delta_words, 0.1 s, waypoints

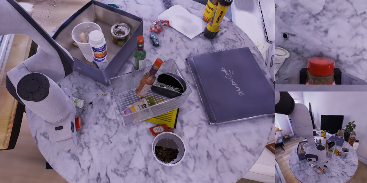R -236 644 197, 0 100 0, 24 0 -97, 44. Camera 670, 0 89 45, 100 0 0

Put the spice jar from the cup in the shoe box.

R left 1 up 9 away 2 tipaway 0 close 4
